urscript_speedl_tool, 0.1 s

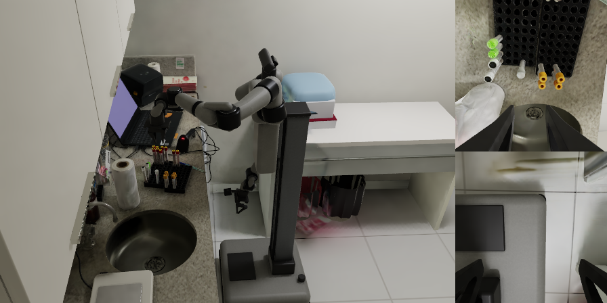R 56 1650 1852, -30 95 -2, -7 0 100, 89. L -291 993 1533, 0 100 -1, 100 0 -6, 29. Base. Camera 1224, 0 56 83, 100 0 0

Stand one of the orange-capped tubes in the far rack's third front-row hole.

speedl(in_tool([0.000, 0.000, 0.000, 0.00, 0.00, 0.00]), a=5) # right
rq_move(2) # right
speedl(in_tool([-0.015, 0.045, -0.003, 0.07, 0.01, 0.13]), a=5) # left
rq_move(174) # left
set_base([0.001, -0.003, 0.00])
